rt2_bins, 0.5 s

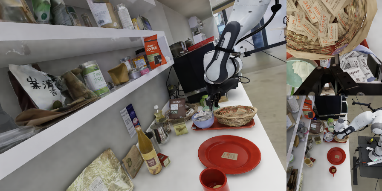R 538 -228 143, 20 -9 -98, 44 90 1, 52. Camera 391 630 548, 57 -80 -21, -80 -48 -36

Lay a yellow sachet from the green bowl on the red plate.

0 136 82 128 124 123 118 105
